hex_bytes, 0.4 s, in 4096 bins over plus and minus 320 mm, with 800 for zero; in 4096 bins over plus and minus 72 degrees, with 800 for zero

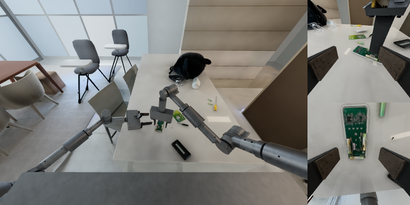R 49 663 438, -1 100 1, 96 1 -26, 77. L -41 649 479, 92 28 26, 27 0 -96, 77. Base. Camera 718, 0 70 71, 100 0 0

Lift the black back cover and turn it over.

7FF8147FA800800800012800800800800800800000800800800
